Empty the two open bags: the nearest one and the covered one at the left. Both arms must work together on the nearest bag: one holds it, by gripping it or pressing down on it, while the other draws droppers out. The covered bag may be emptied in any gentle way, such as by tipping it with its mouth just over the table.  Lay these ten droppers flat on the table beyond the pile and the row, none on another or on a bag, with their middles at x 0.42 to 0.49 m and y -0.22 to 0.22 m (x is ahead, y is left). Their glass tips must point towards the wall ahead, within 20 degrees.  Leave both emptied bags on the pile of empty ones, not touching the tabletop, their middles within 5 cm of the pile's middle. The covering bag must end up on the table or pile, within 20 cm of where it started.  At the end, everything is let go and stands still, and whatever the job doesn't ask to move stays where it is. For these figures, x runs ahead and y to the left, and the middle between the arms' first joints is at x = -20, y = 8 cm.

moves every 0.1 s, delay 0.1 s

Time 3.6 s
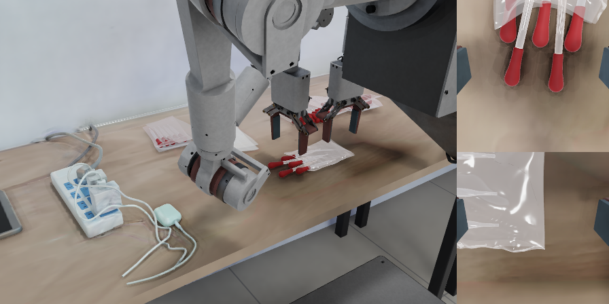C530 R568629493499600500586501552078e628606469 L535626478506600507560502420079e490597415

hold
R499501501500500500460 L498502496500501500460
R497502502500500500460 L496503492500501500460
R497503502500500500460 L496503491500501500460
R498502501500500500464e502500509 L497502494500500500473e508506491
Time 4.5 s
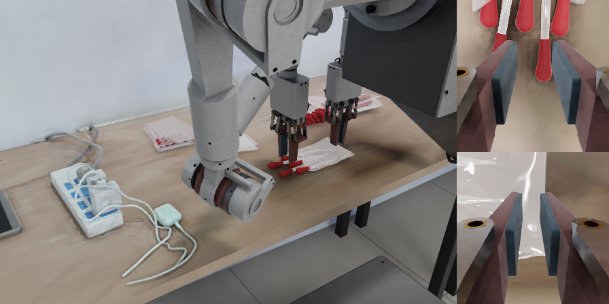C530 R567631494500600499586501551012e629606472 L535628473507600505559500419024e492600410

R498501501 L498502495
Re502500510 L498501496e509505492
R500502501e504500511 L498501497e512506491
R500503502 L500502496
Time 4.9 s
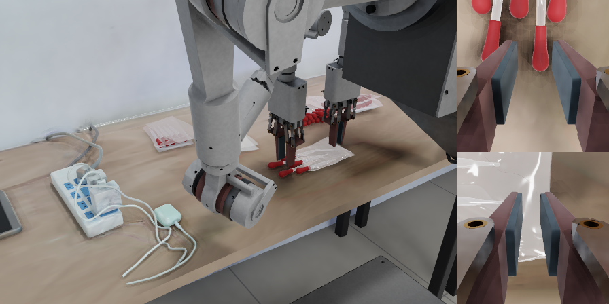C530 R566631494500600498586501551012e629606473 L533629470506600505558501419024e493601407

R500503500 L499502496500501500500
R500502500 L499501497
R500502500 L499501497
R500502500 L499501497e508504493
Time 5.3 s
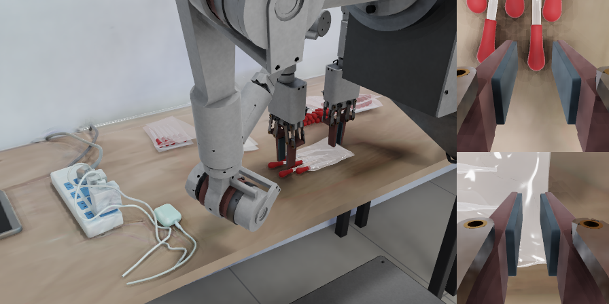C530 R566632495500600499586501551012e630606474 L533629470507600505558501419024e494602406

Re503500508 L499501498e510504493
R500502500e504500509 L500501498
R501502502 L499500498
R501501500 L499500498
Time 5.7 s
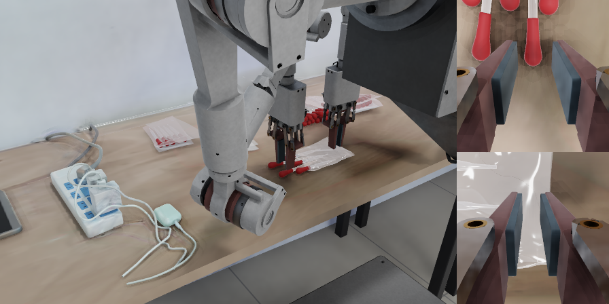C530 R566633494500600499586501551012e631606476 L533630468506600505558501418024e496603404

R500501500 L499501498
R500502500 L499501498e507503494
Le508503495
R500501500
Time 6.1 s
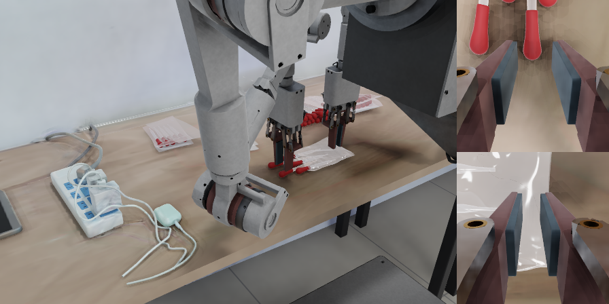C530 R566633494500600499586501551012e631606476 L532630467506600505557501418024e497604403

R500502500e503500506
R500503500e503500507
R500503501
hold
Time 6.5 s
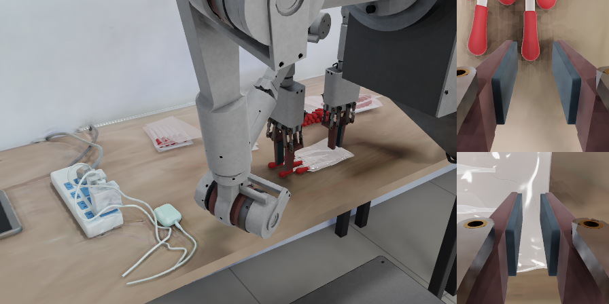C530 R566634494499600499586501551012e632606478 L532630467506600505558501418024e498604402

Le505501497
Le505501497
hold
hold
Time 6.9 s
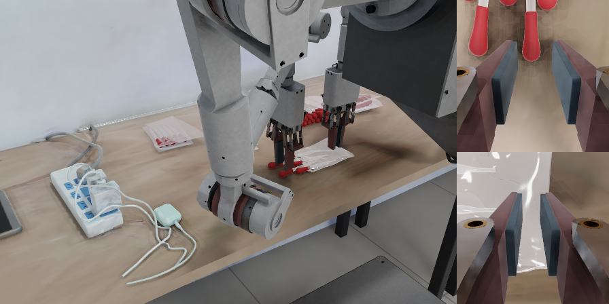C530 R566634494499600499586501551012e632606478 L532630467506600505557501418024e499604402

hold
L500506500
L499512501
L499513501
L498514500
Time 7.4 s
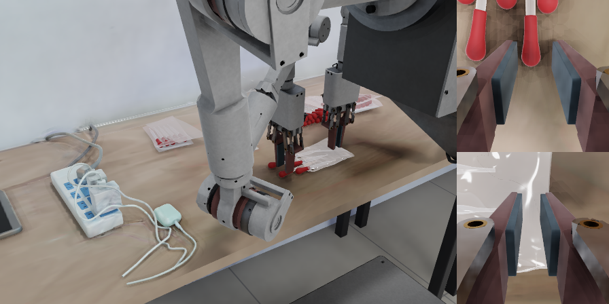C530 R566634494499600499586501551012e632606478 L532632468507600506557501418024e499605401

L499509500
L500505500e507503494
L500505500e509503494
L501503499500499499483
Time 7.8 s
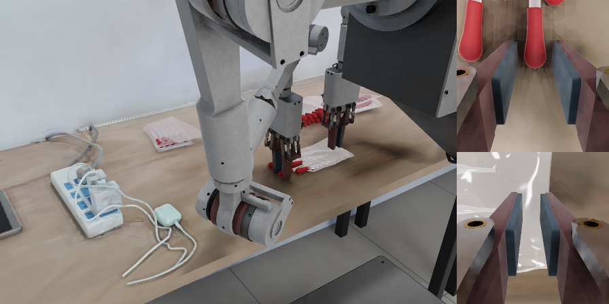C530 R566634494499600499586501551012e632606478 L531636468506600505557501418024e498606398

L500501500500499500483
L500500500500500500491
hold
hold
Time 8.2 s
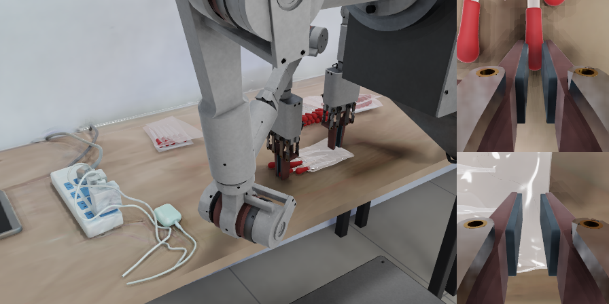C530 R566634494499600499586501551012e632606478 L531637468506600505558501419008e499606397

hold
L495499496499500501500
L490497493499500502500
L489497493499500503500
L489497492498500503500
L490497492498500502500
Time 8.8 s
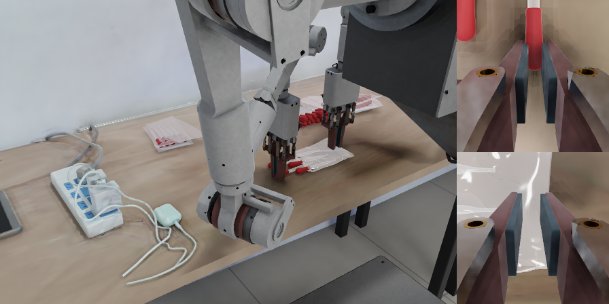C530 R566634494499600499586501551012e632606478 L529636465504600504558501419008e499606397

L493498495
L492498495499500502500
L490497493498500503500e504501498
L489496493e505501498
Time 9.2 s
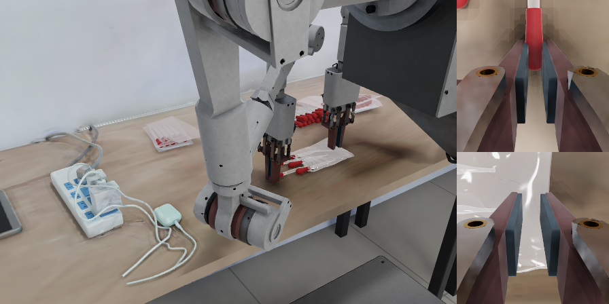C530 R566634494499600499586501551012e632606478 L524635462500600501558500419008e498606397

L490497493499500502500
L490497492498500503500
L493498494
L494497497
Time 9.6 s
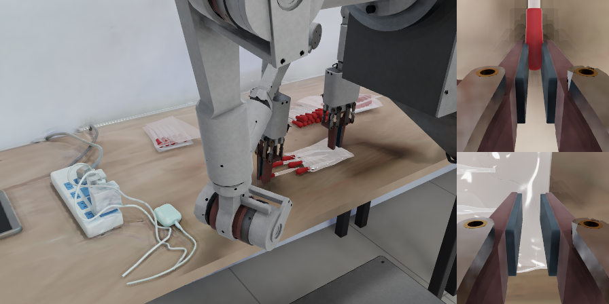C530 R566634494499600499586501551012e632606478 L520634459497600499558500419008e498606396

L493495496
L494494498e505500500
L496492501e507499503
L499489502
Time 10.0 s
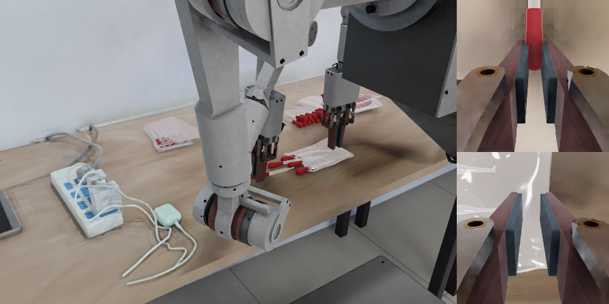C530 R566634494499600499586501551012e632606478 L516632458496600498558501419008e497606396

L498487503
L498486504
L499486504
L499487504
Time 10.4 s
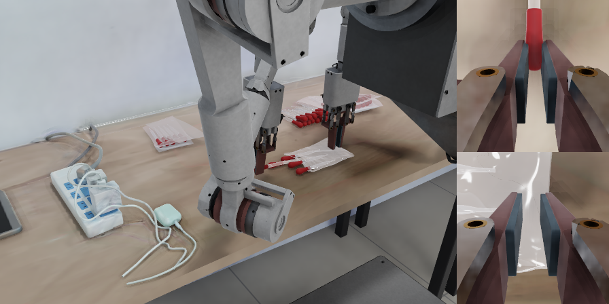C530 R566634494499600499586501551012e632606478 L516627458496600498558500419008e499605400

L499490504
L500495502
hold
hold
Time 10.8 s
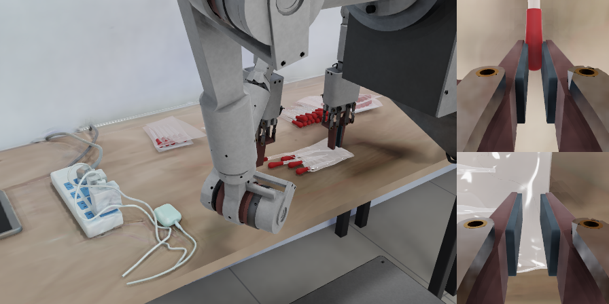C530 R566634494499600499586501551012e632606478 L516623459496600498558500419008e500604403

hold
L498501504500498500500e499499502
L494502515501493501500e496496508
L488503530501485502500e493492516
L481505543502479503500e491488523
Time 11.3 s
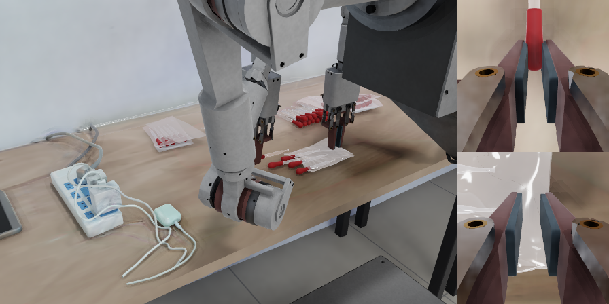C530 R566634494499600499586501551012e632606478 L514624464496600499565502424009e499603405

L474505552503474504500e488484527
L469504558503469503500e487480531
L464503563504467502500e486476533
L460502564505465501500e486474534
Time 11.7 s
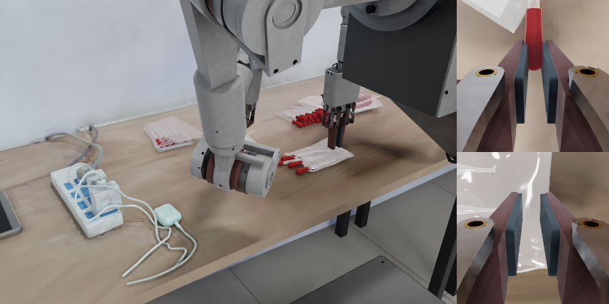C530 R566634494499600499586501551012e632606478 L502626487491600501591508459009e494595417

L459500561505465500500e487471533
L460499556505466499500e488470532
L463498550505467498500e489469529
L467497544504470497500e491470526
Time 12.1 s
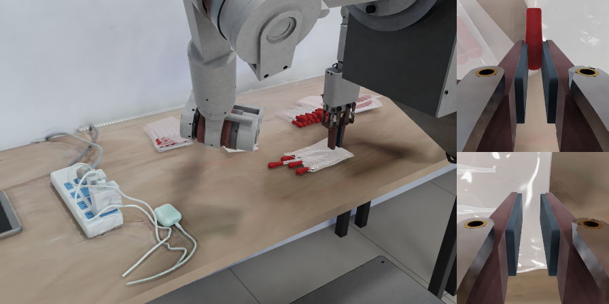C530 R566634494499600499586501551012e632606478 L484627513491599504599509513009e488583431

L473496537503474497500e493472523
L480496529503478497500e495477518
L485497521503484497500e496483512
L492498511501492498500e498490507
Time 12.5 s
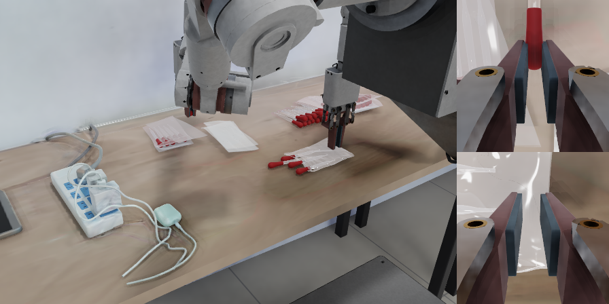C530 R566634494499600499586501551012e632606478 L474626528493600507587503549009e486573439

L497499504e499496503
hold
hold
hold
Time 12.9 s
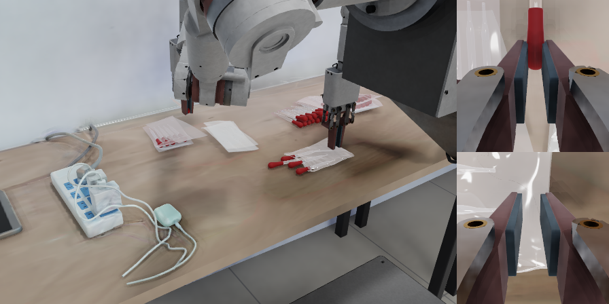C530 R566634494499600499586501551012e632606478 L472626529494600507585501552009e485571441

hold
L500506500
L500512500
L500514499e486503494
L500513499e482502494
L497514498
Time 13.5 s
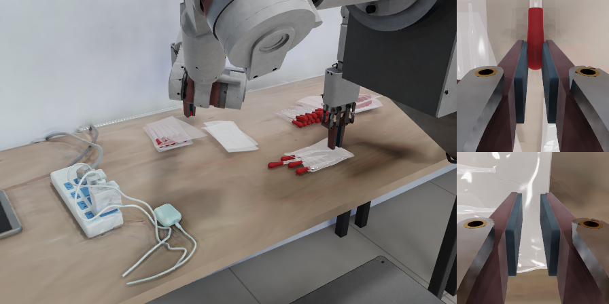C530 R566634494499600499586501551012e632606478 L473630531495600508585500553009e483571440

L498514499
L500513500
L500509500e486499497
L500506499e483497497
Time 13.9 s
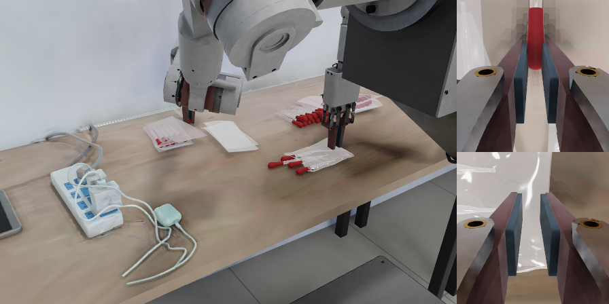C530 R566634494499600499586501551012e632606478 L474635530495600508585500553009e481572439

L496502499500500501510
L498500500500500500510
L500500500500500500507
hold
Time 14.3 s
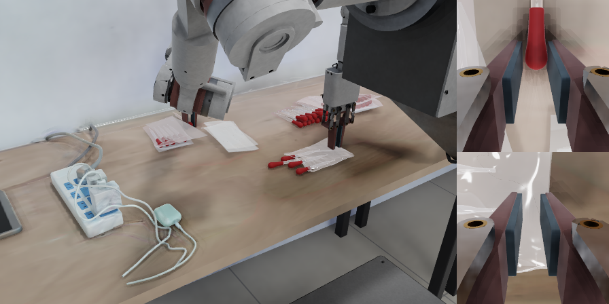C530 R566634494499600499586501551012e632606478 L473637530495600507585500553017e477571438

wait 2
L500495500
L500488500
L500490500
L499490500500500500505e487493501
L500488500500500500505e485492501
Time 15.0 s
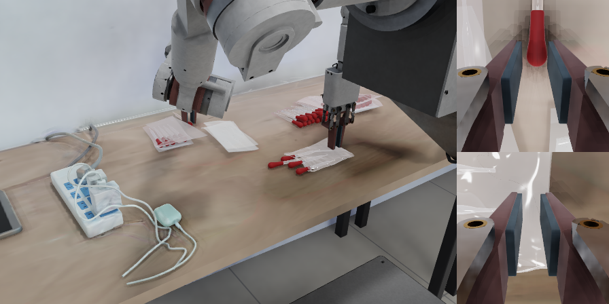C530 R566634494499600499586501551012e632606478 L474634530495600507585500553018e476570439

L498486501
L499486500
L499486500
L500492501e490493501
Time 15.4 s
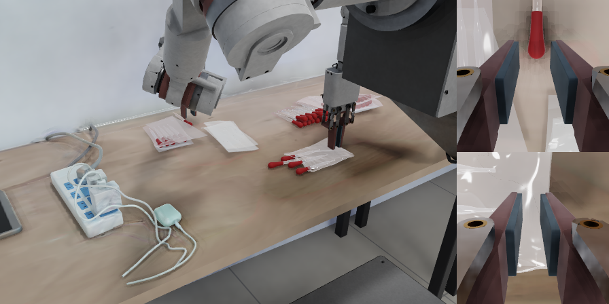C530 R566634494499600499586501551012e632606478 L473628530495600507585500553022e473568440

L500498501e491495500
L498500500
L500500500
hold
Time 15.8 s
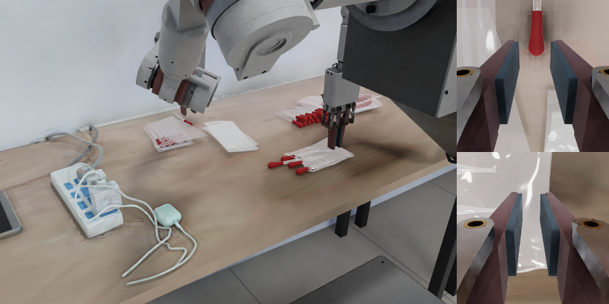C530 R566634494499600499586501551012e632606478 L473626530495600507585500553022e470566440

L502500499500502500500e500502499
L507501496500506501500e500505497
L513502492500512501500e500509494
L519503487499519501500e500512491
L525505482499524502500e500515489
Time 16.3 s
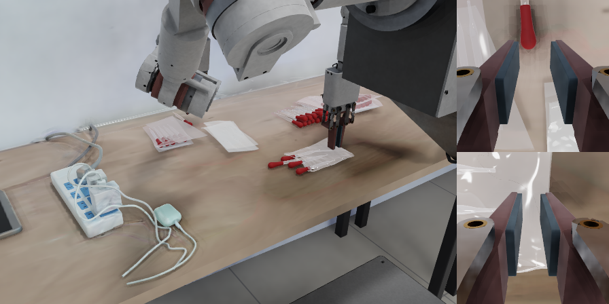C530 R566634494499600499586501551012e632606478 L477625528495599509591501540022e470568438

L531506478499528501500e500518486
L535506472499531501500e501520484
L539506467499533501500e501521482
L542507463498535501500e502521482
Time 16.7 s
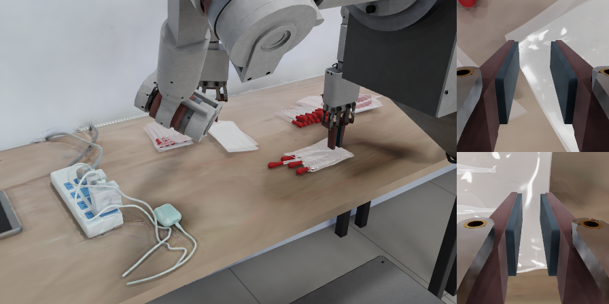C530 R566634494499600499586501551012e632606478 L491627518496600509600504496022e470576432

L542506459498537500500e503520481
L542505456499537499500e502520479
L541504455499535499500e503519479
L538503454499533498500e503517481
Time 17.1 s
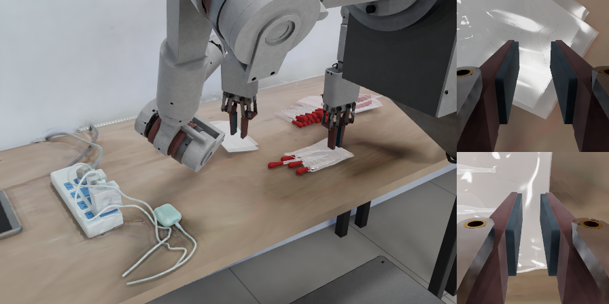C530 R566634494499600499586501551012e632606478 L509629500500600508582504442022e471584424

L534501457500530497500e503516481
L528500461500526498500e503513484
L523500467499522498500e503510488
L516499476500516498500e502507491
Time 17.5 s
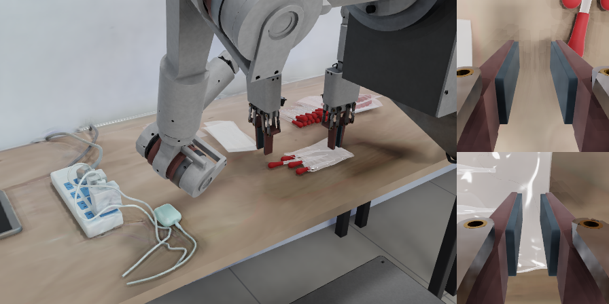C530 R566634494499600499586501551012e632606478 L523630483506600505549502413022e473590417

L509499486500508499500e501504494
L503500494e501502498
hold
hold
